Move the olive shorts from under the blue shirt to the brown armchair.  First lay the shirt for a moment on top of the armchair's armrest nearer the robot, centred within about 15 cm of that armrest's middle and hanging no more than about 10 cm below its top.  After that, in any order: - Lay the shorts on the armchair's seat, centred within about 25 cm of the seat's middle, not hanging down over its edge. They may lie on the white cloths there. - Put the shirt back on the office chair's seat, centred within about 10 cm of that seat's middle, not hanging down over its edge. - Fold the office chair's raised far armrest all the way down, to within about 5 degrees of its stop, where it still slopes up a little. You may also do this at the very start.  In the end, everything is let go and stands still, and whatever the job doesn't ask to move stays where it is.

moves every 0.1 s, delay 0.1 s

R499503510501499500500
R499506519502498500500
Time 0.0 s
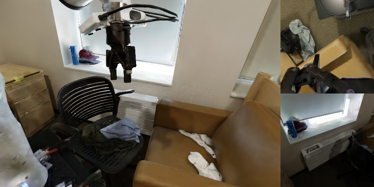C529 R486553351507595471442528577088e391466295

R498513539505497499490
R497518554506496499490
R496524571508495499484
R496528582509494500492
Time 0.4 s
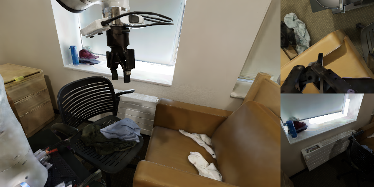C529 R486556361509597476439525575077e394465297

R497530589510494500485
R498530592510494500492
R499530593510494500485
R499530594510494500491
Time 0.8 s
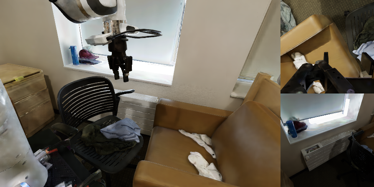C529 R484566390513599489432517571059e405462307

R499530595510493500484
R499530596510493501491
R499531597510494501485
R499531597510494501492
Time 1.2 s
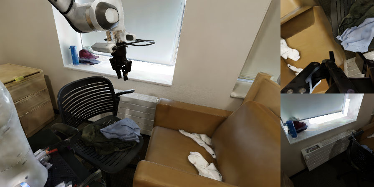C529 R482574414515599500426511567041e415462320

R500532598510494501485
R500532598510493500491
R501532599510493500484
R502532599510493499491
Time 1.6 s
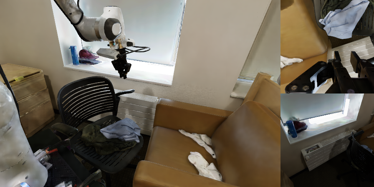C529 R480583441514598512421504561024e426467337

R503535598511492498484
R504538597512492498491
R506545593511493498487
R508551591509494499494
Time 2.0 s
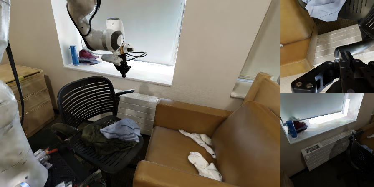C529 R479593468513596525416498554005e435478354

R512562581506496499495
R516571574503499499500
R519573560
R521571551
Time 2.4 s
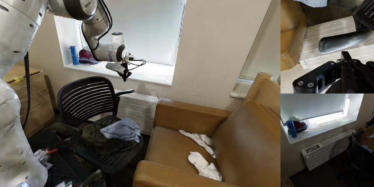C529 R480611488511595530413494550000e443495369

R520557540502501498500
R518543533502501497500
R515524523502500497500
R512509517501500497500
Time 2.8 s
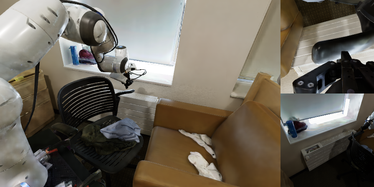C529 R483630498511595530414493550000e446513379

R509500511
R508496507
R506497504
R506498502
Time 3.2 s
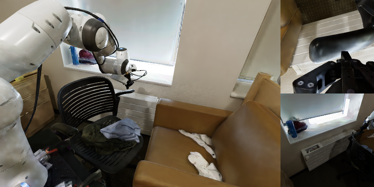C529 R484631501511594532414493550000e446517381

R505500500
R503501499
hold
hold
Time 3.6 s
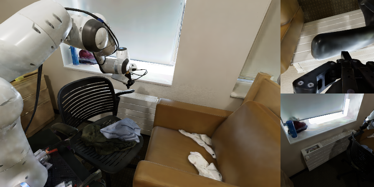C529 R485631501513594531413495550000e446517381

hold
hold
hold
hold
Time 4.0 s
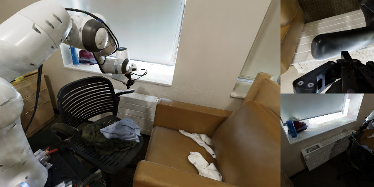C529 R485631501513594531414495550000e446518381

R500502499
R501505499
R501508498
R501510498
R501511499
R501510500
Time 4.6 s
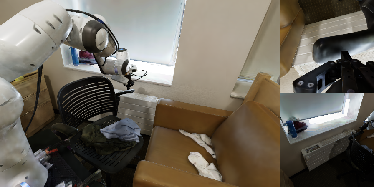C529 R485633500513595530414496550000e446518381

R502510501
R502511501
R502512500
R502514500
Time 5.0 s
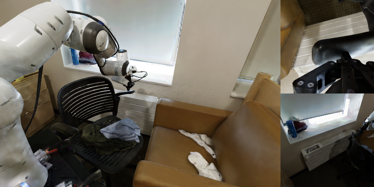C529 R486635500513595529414496550000e447520382

R503514500
R503514500
R503514500
R502514500
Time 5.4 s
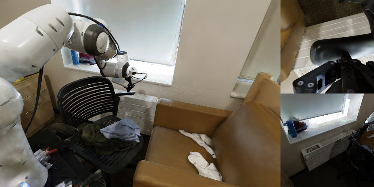C529 R486638499513595529414496550000e447521382

R502514500
R502512501
R502511501
R503511501
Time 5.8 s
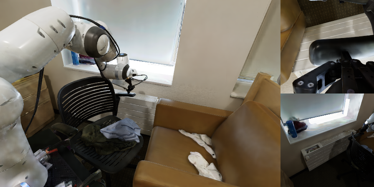C529 R486641499513595529414496551000e447523382

R503512501
R503513500
R503514500
R503514500
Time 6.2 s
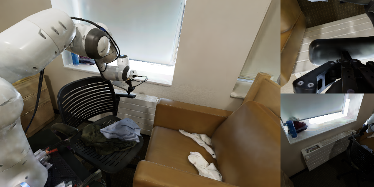C529 R487643498513595529414496551000e447525383

R503514500
R504514500
R504513500
R504513500
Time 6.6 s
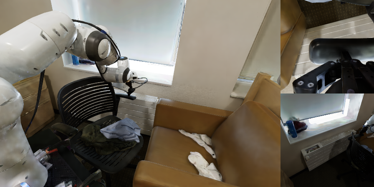C529 R487646498513595529414496551000e448527383

R504512500
R504512500
R504512500
R503510500
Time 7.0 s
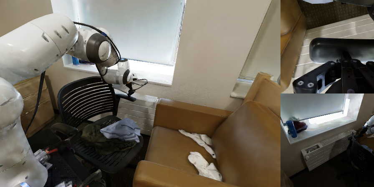C529 R488649497513595529414496551000e448528383

R503510499
R504511499
R503510499
R504511499
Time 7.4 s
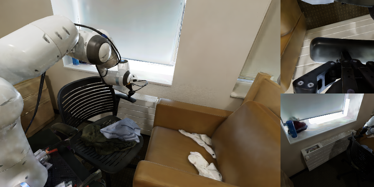C529 R488651497513595529414496551000e448530384

R504512499
R504512499
R500500500500500500500
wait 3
R498491496
R496481492
R490469479500500500514
R484459465500500500508
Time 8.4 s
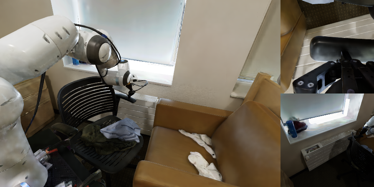C529 R488650497513595529414496551002e448528383

R480464455500508503510
R478472447501516505500
R476483443502522508511
R475491441503526509506
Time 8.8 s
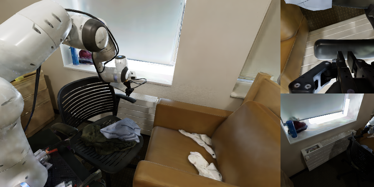C529 R485642490514595529419494559014e446517381

R473497438503528510511
R473500437504529510506
R474504440504529510511
R476508443504530510506
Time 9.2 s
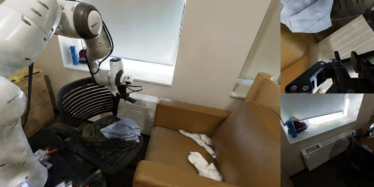C529 R479644477514595528439486578027e442508379

R478518448504527509508
R479527452504525508500
R482546460503517505500
R485563468502510503500
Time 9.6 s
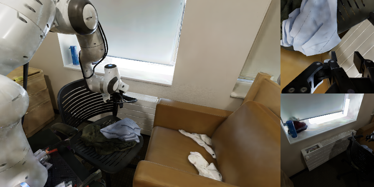C529 R472652464513596527463479591036e438507380

R490577481502505501500
R495585491502503500500
R500581501503502499500
R502574507503502499500
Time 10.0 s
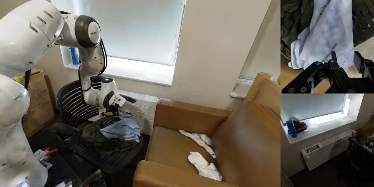C529 R468673456512596525468480593036e439520385

R503558509504502499500
R503545510504502499500
R504526509504502499500
R504512508503502499500
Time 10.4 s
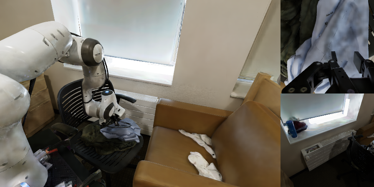C529 R468691456512596526468479593036e439537388

R503503506503502499500
R503499504
R502498502
R502499500
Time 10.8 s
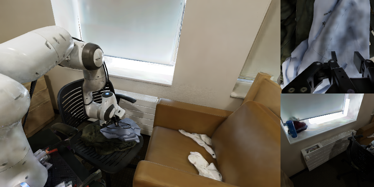C529 R468693458513596527469478592036e439540389

hold
hold
hold
hold
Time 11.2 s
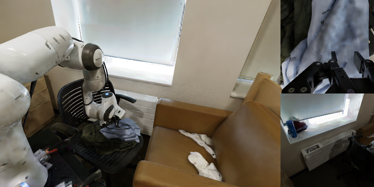C529 R469693458513595528470477593036e439541389

hold
hold
hold
hold
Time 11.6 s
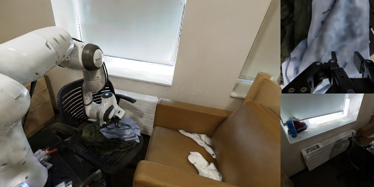C529 R469694458513595528470477593036e439541389

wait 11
R499501500
R498505500
R498508500
R498510500
R497513500
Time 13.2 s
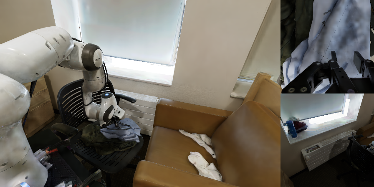C529 R469694457513595528470477592036e439541389

R497516501
R498517502
R498518503
R499518505
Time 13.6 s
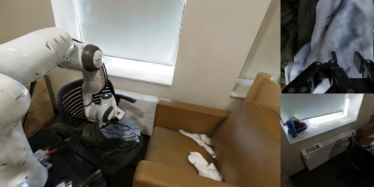C529 R467696456513595527470478593036e438542389

R500519507
R500519508
R500519508
R500519508
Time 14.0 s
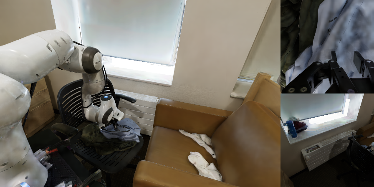C529 R467698455513596527470478593036e438544389

R501517508
R501517508
R502517508
R502518508
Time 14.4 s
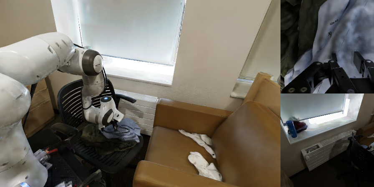C529 R466701456513596527470478593036e438547389

R501520507
R501521507
R500500500500500500500
R500500500
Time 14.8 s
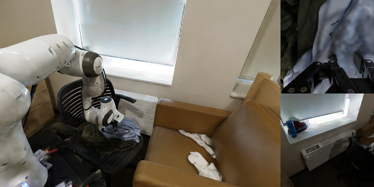C529 R467702456513595527470478593036e438548389

hold
hold
R500503500
R500504500
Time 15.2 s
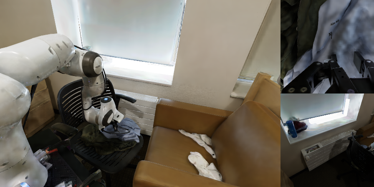C529 R467702456513595527470478593036e438548389

R500504500500500500464
R500504501500500500464
R501504500500500500468
R501505499499500500479
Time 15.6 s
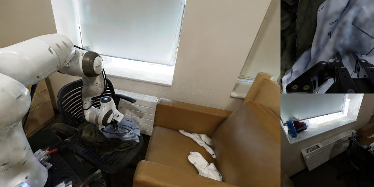C529 R466701457513595528469477592012e438548389

R502507496499500500489
R502507496499501500491
R502507497499501500491
R502506497499500500491
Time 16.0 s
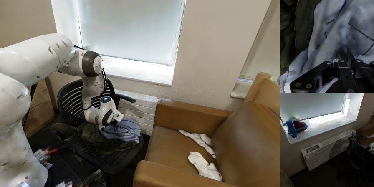C529 R466701457513595528469477592009e437548389

R501506498
R501505499
R501505499
R501504500
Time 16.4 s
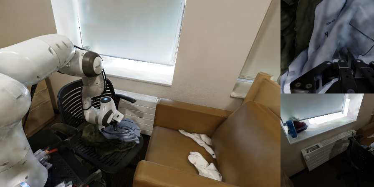C529 R466702456513595527470478593009e437548389

R501499499
R501494499
R501484498
R501473497
R502457496
